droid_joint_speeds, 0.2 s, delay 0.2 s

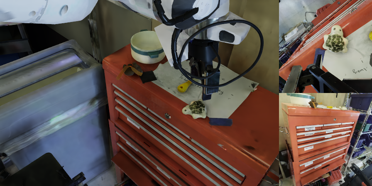R joints 13 22 -14 -91 0 115 31, 678 -5 76, 5 -9 -99, 52 85 -6, 83. Camera 241 -267 532, 47 54 -70, 75 -66 0

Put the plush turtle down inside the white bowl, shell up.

[-0.01, -0.04, -0.02, -0.05, 0.03, 0.01, 0.07, 0.00]
